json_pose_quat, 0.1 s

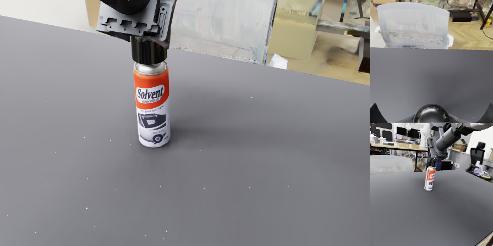R 584 69 183, 79 9 -60, 12 -99 0, 48. Camera 75 -237 495, 71 34 -61, 44 -90 0
{"arm": {"position": [0.584, 0.069, 0.183], "rotation": [0.025, -0.894, -0.052, -0.444], "gripper": 0.048}}

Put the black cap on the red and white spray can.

{"arm": {"position": [0.584, 0.068, 0.172], "rotation": [0.027, -0.894, -0.054, -0.445], "gripper": 0.007}}
